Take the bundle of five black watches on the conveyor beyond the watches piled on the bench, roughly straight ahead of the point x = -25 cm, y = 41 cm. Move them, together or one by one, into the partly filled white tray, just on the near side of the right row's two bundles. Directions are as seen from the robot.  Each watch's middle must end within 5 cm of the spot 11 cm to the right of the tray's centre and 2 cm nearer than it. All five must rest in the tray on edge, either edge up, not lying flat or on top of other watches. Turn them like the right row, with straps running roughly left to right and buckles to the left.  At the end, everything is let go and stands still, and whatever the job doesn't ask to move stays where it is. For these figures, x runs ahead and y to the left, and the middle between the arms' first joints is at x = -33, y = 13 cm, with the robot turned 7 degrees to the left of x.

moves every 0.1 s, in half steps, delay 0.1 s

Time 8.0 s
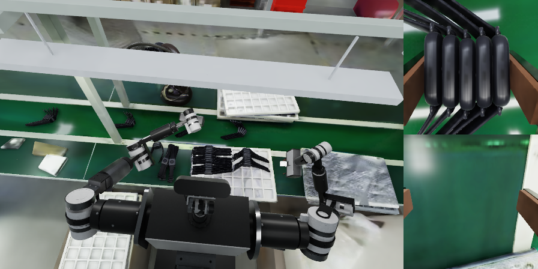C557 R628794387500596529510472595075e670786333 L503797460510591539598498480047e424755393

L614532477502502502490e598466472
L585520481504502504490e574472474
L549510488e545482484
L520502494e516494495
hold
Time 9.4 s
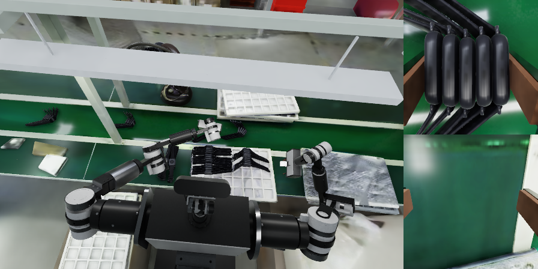C557 R628794387500596529510472595075e670786333 L522803456509591541598500479047e442749387

L500506500
L500506500
L500506500
L500506500
L500504500
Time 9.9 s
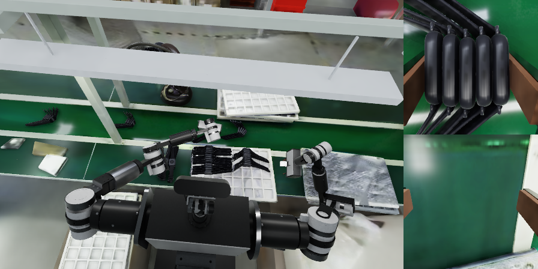C557 R628794387500596529510472595075e670786333 L522805456509591541598500479047e442750387

hold
hold
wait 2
L500500500500500500528
L500500500500500500528
L500500500500500500511
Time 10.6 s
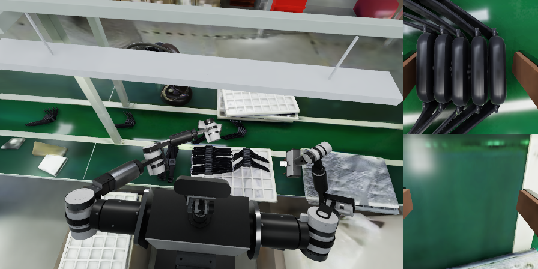C557 R628794387500596529510472595075e670786334 L522805457509591541598500479073e442750387

hold
hold
hold
R463474517502516506500 L494458480
R427448534505530512500 L491414461
R413440541507532513500 L454418478
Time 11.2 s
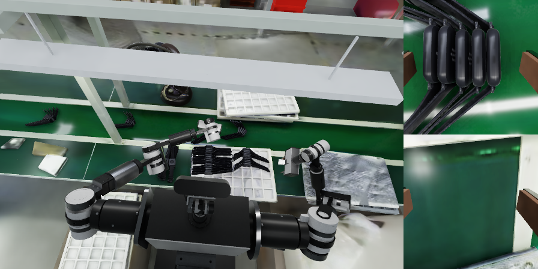C557 R620789390500595530522471593075e662784342 L521796452508591541598501479073e438751388

R413440541507534513500 L419434497e438526521
R413438539507534513500 L404442504e433528519
R413438539507532513500 L408444501
R413440539507532513500 L406442502
R413440539507534511500 L406442504
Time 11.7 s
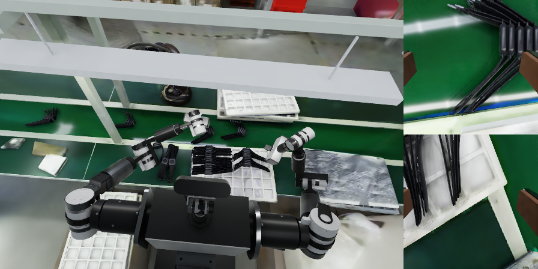C557 R598773401499593536556471578075e636776363 L497779451508591541598500479073e423753394

R413440539507534511500 L406442504
R413438539507532513500 L406440502
R413440537505532514500 L408440501
R415440537505534514500 L408440503
R451464520505518508500 L448466504
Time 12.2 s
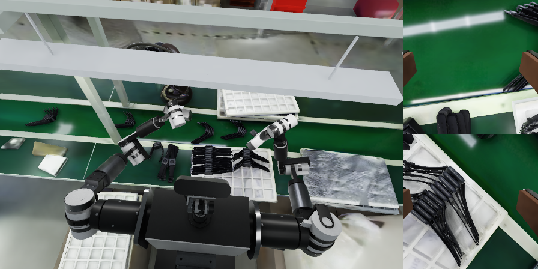C557 R575757412501591541581476553075e614765374 L472763452509591541598500479073e408751398

R486490503 L488492503
hold
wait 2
R493502507500502502500e494500500
R468510527498512506500e480502498
R440520549497524512500e459504495
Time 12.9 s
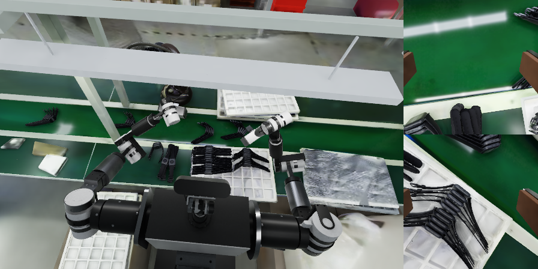C557 R570756415500591542585478548075e606762375 L470762452509591541598500479073e405750399

R415532565497532518500e441506493
R398546575500540520500e429508488
R388560577501546518500e420508482
R386574576501546514500e416506479
R389582567505544512500e416504475
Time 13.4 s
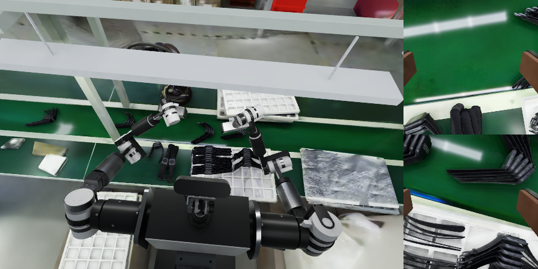C557 R543770436501590543599494511075e589764372 L470762452509591541598500479073e405750399

R396582555507540507500e421504472
R409578542508534505500e427502472
R426568530510526503500e442502473
R445554519508518501500e456502479
R469532509504510502500e475500488
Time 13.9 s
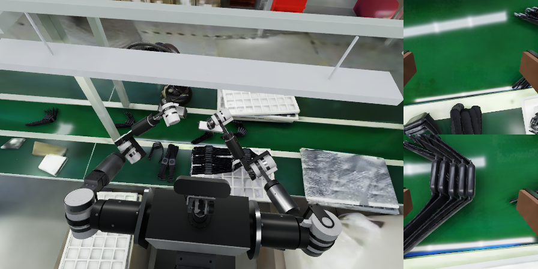C557 R521789447510587549598500481075e573764366 L470762452509591541598500479073e405750399

R488512501e492500495
hold
hold
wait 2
R501526518e502502500
R506580550500502500500e504508498
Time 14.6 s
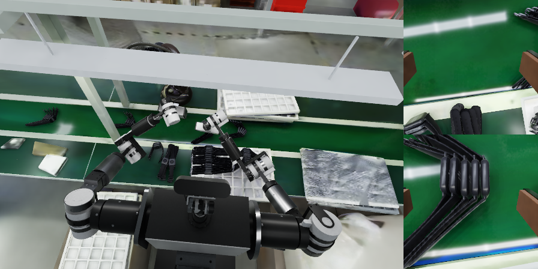C557 R520792449510586549598500480075e570765365 L470762452509591541598500479073e405750399

R512592549e504510496
R508546519e502506498
R502508502
hold
hold
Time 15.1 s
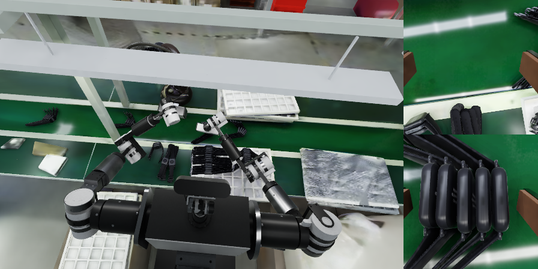C557 R521804455511587549598500478075e571766364 L470762452509591541598500479073e405750399

hold
R500502502
R500504504
R500504502
R500504502
R502504502
R502504502
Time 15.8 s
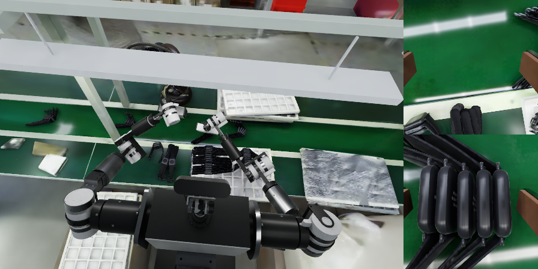C557 R521805456511587549598500478075e571766364 L470762452509591541598500479073e405750399

R500504502
R500504502
R500504502
R500504502
hold
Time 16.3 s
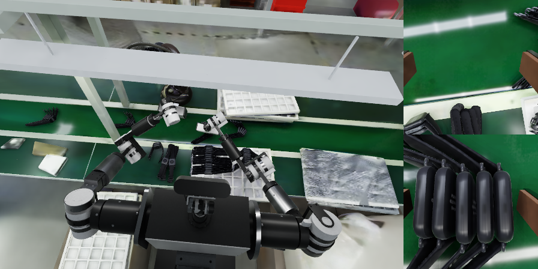C557 R521806457511587549598500478075e571766364 L470762452509591541598500479073e405750399

hold
hold
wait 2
R500500500500502500463
R500500500500502500463
R500500500500500500484
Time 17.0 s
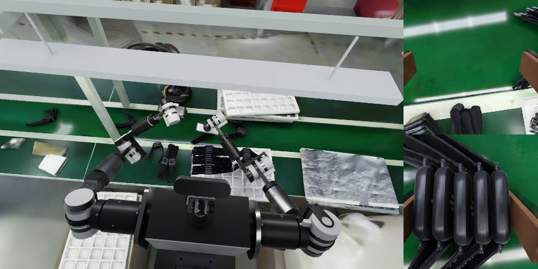C557 R521806457511587549597500478049e571766364 L470762452509591541598500479073e405750399

R500500500500500500490
R500500500500500500490
R500502500500500500490
R502460498
R504416496
R511402487502488500490
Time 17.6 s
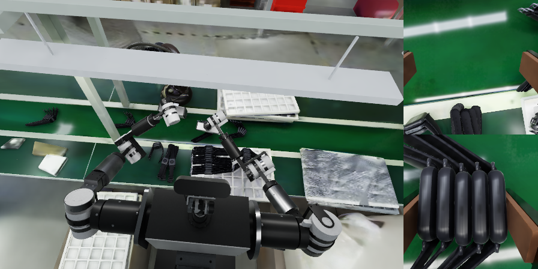C557 R522798456511587548597500478048e573765366 L470762452509591541598500479073e405750399

R520404474502476500490
R538422453500474502490
R551436436500474502490
R531468463500486500490
R507494493
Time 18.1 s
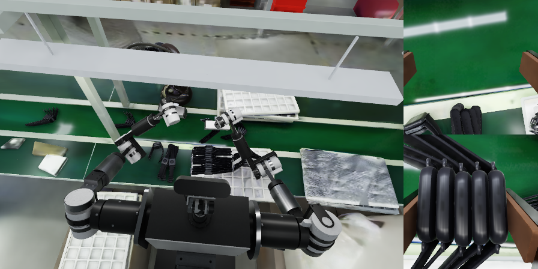C557 R530779445501587550600500498048e581767368 L470762452509591541598500479073e405750399

Re494504495
hold
hold
hold
hold
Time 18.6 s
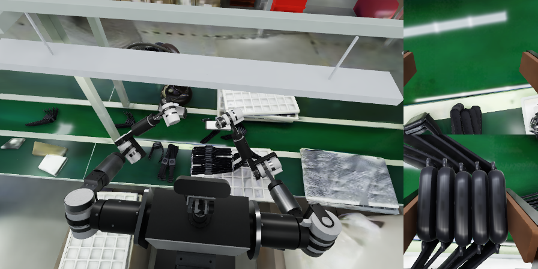C557 R530779445501587550600500499048e581767368 L470762452509591541598500479073e405750399

hold
R502500502500498500490e504502500
R506498503502492500490e514504503
R512496505502488500490e531504508
R519496509502482500490e545504512
R525494508504476500490e559506515
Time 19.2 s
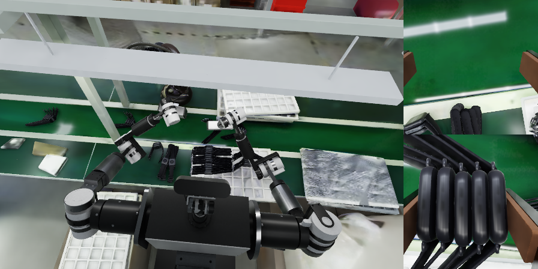C557 R532778446496586551600500508048e588768369 L470762452509591541598500479073e405750399

R531494506504470498490e571506514
R536494501506466496490e581504513
R540496493506462496490e591504511
R543498484506458496490e599504508
R546502474505456494490e607500503
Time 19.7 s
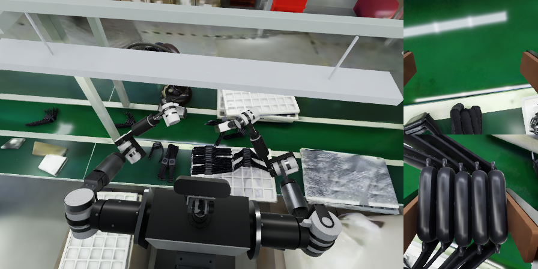C557 R541777444480584551591496542048e609769372 L470762452509591541598500479073e405750399

R549506462503454492490e610498497
R552508452503452492490e612496491
R553512439502452494490e615494483
R554518427500452494490e614492477
R553520417500454494490e610490471
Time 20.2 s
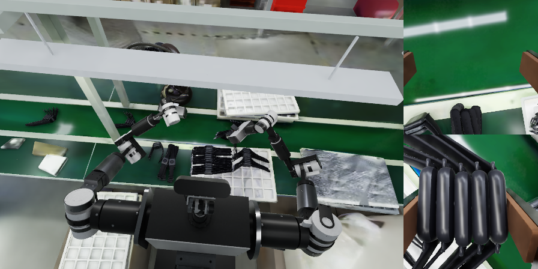C557 R553780429464585539562490578048e638768369 L470762452509591541598500479073e405750399

R555520409498454494490e606488465
R554520405494456497490e599486462
R550518404494460498490e591486458
R548516402494462498490e583486457
R545512406492466501490e573486458
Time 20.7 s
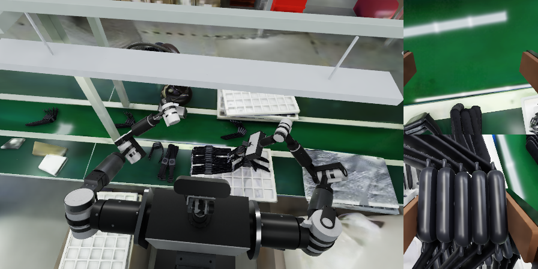C557 R566785402454587518525493597048e663764360 L470762452509591541598500479073e405750399

R537508415492472503490e563488461
R532506425492478503490e551488464
R527504440494482502490e540490471
R519502456496486502490e528492478
R510502475496492500490e515496489
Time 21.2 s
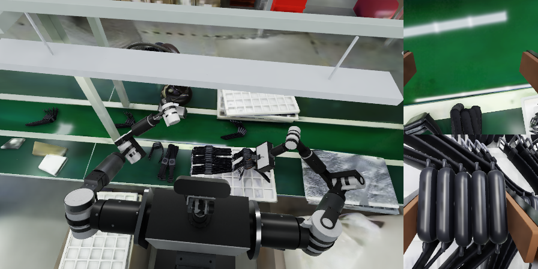C557 R574786384450587503505500600048e676762351 L470762452509591541598500479073e405750399

R505500492e506498496
hold
hold
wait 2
R498524502e507502491
R496568504e520506476
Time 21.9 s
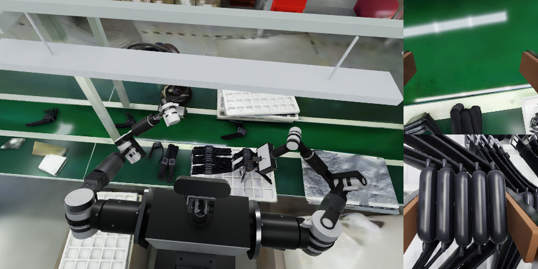C557 R574788383450587502503500600048e678762349 L470762452509591541598500479073e405750399

R500576502e522506474
R504540500e511504485
R502508500
hold
hold
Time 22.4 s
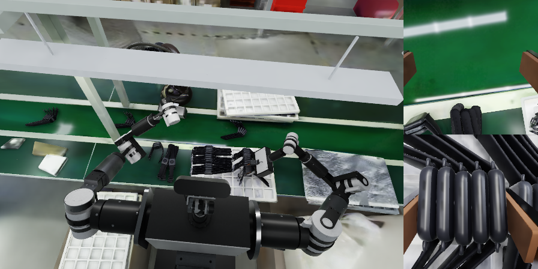C557 R574798384450587501504500600048e680763346 L470762452509591541598500479073e405750399

hold
R500502500
R500504500
R500506500e483534491
R500506500e477546488
R496504498
R498504498
R500506500e481534490
R500506500e475544488
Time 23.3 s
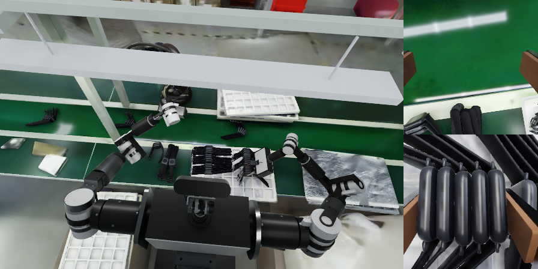C557 R574799384451587502504500600048e677770345 L470762452509591541598500479073e405750399

R496506498
R498504500
Re481528491
Re481528491
hold
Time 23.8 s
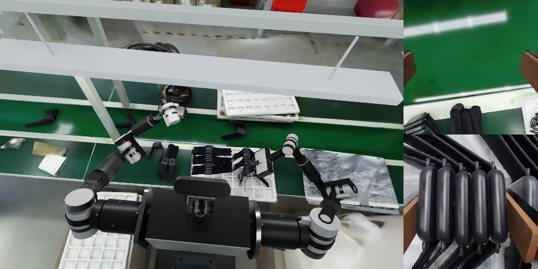C557 R574800384450587501504500600048e673776343 L470762452509591541598500479073e405750399

hold
hold
hold
R500502500500500500514
R500502500500500500513
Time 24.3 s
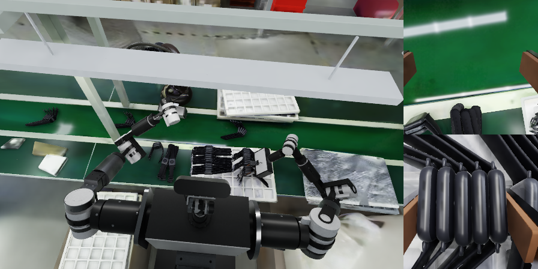C557 R574800384450587501504501600055e672777343 L470762452509591541598500479073e405750399

R502500500500500500504
hold
hold
hold
R524460498
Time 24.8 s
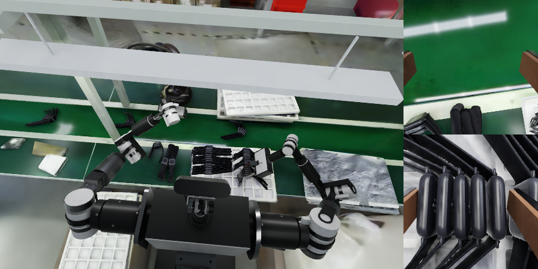C557 R574800384450587501504501600060e672776344 L470762452509591541598500479073e405750399

R548418498
R554404502
R554404502e495482518
R530446502e485504511
R502486502
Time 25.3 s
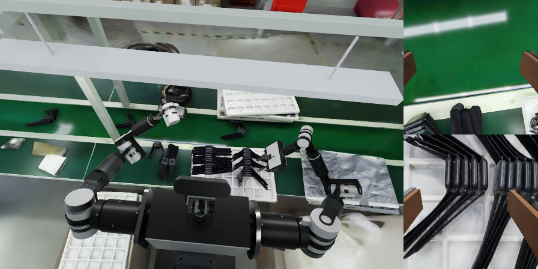C557 R586780383450587501503500600060e675770346 L470762452509591541598500479073e405750399

hold
hold
hold
hold
hold
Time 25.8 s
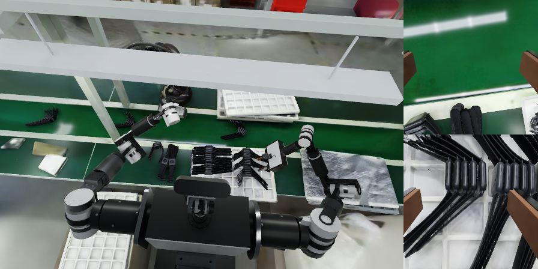C557 R586780383450587501504501600060e674771347 L470762452509591541598500479073e405750399

hold
hold
hold
hold
hold
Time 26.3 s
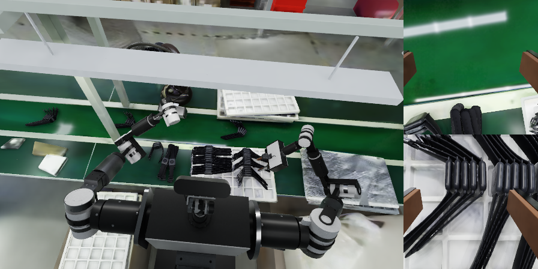C557 R586780383450587501504501600060e674771347 L470762452509591541598500479073e405750399

hold
hold
hold
hold
hold
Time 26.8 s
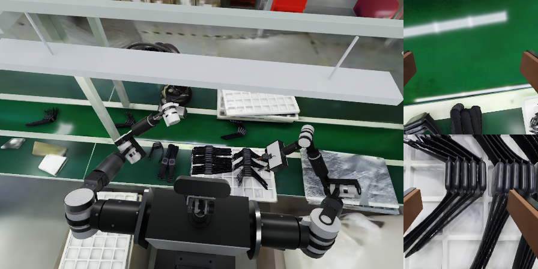C557 R586780383450587501504501600060e674771347 L470762452509591541598500479073e405750399

done
